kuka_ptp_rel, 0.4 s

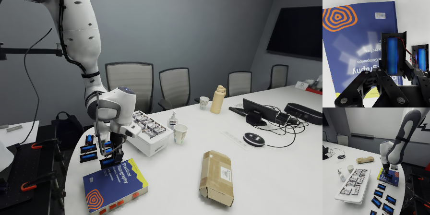R joints -8 32 0 -139 -6 161 1, 412 -55 106, -18 0 -98, 8 100 -1, 43. Camera 293 -611 664, 47 76 -45, 87 -49 8

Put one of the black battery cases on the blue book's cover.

PTP_REL {A1 -1.64, A2 3.10, A3 -0.20, A4 5.70, A5 0.29, A6 -2.50, A7 -1.32}
GRIP(2.4)
